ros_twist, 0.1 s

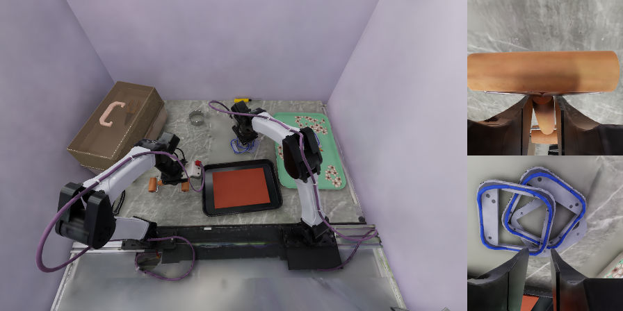R 429 -86 51, 37 5 -93, 51 -85 16, 27. L 216 218 91, 0 -29 -96, -100 -3 1, 23. Camera -120 9 862, 50 -3 -86, -2 -100 2

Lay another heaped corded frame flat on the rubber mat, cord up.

right_twist: {linear: {x: 0.002, y: 0.000, z: -0.010}, angular: {x: -0.03, y: -0.05, z: 0.00}}
right_gripper: {position: 0.028}
left_twist: {linear: {x: 0.000, y: 0.000, z: 0.000}, angular: {x: 0.00, y: 0.00, z: 0.00}}
left_gripper: {position: 0.000}
